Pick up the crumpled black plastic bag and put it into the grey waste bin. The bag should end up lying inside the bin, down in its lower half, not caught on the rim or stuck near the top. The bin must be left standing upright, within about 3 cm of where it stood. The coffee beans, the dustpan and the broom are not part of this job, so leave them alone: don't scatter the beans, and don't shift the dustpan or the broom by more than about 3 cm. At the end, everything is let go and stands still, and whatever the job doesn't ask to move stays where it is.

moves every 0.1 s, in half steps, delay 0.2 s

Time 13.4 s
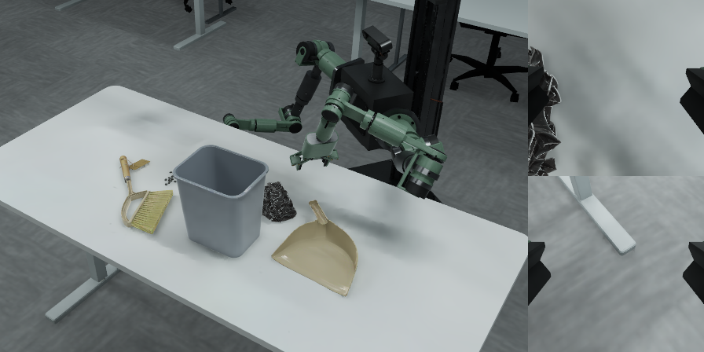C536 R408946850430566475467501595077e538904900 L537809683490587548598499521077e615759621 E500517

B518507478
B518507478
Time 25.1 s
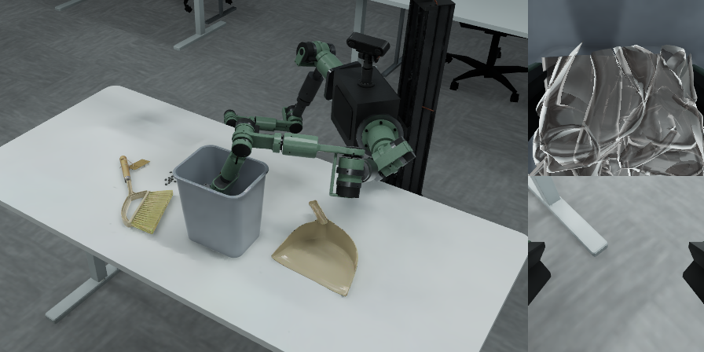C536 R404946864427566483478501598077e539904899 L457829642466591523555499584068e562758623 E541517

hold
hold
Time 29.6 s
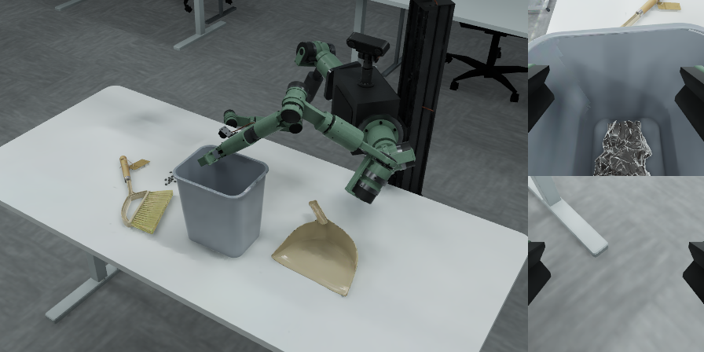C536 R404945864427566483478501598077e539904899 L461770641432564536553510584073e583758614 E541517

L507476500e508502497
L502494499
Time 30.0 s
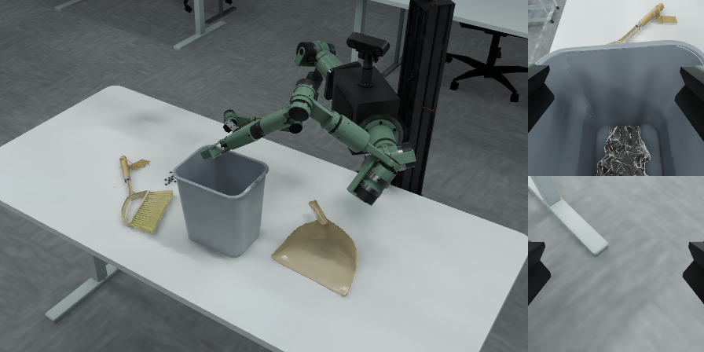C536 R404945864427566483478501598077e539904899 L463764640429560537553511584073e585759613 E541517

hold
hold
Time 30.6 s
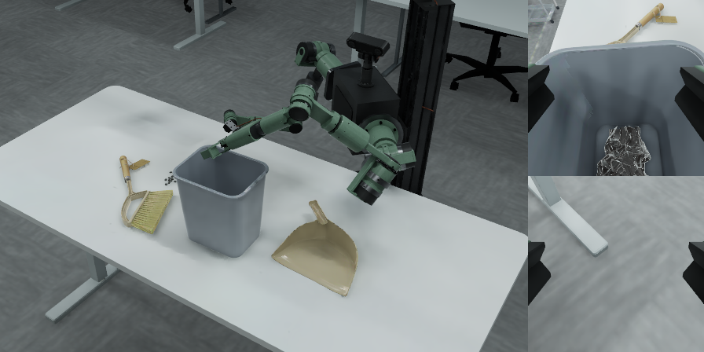C536 R404945864427566483478501598077e539904899 L463764640429560537553511584073e585759613 E541517

hold
hold
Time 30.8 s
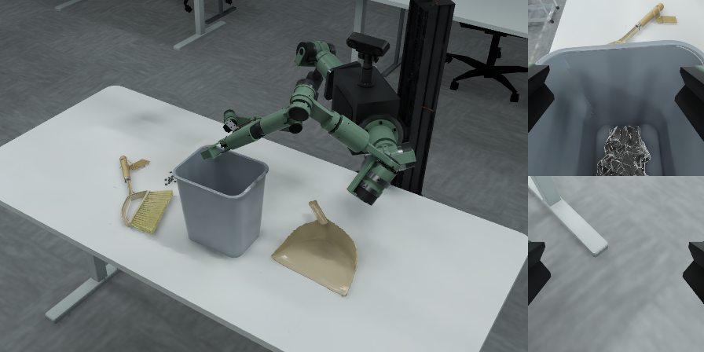C536 R404945864427566483478501598077e539904899 L463764640429560537553511584073e585759613 E541517

hold
hold
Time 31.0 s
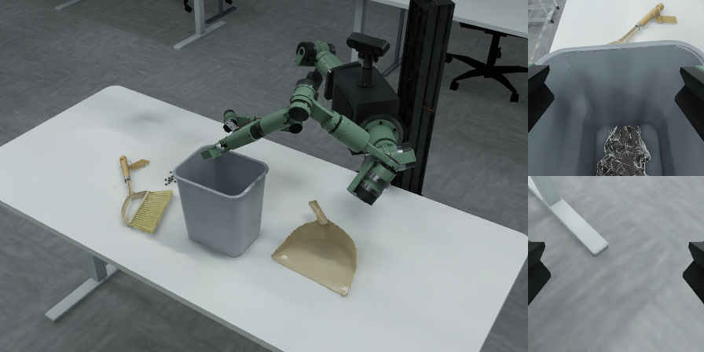C536 R404945864427566483478501598077e539904899 L463764640429560537553511584073e585759613 E541517

hold
hold
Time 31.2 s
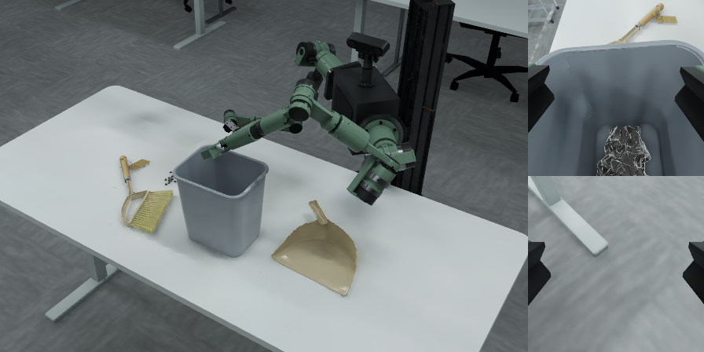C536 R404945864427566483478501598077e539904899 L463764640429560537553511584073e585759613 E541517

done
